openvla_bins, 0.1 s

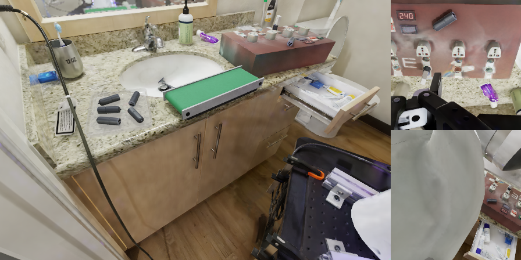R 349 -463 503, -16 45 88, -91 27 -30, 88. Camera 354, 4 -71 -70

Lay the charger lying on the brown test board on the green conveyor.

128 128 128 128 128 128 255
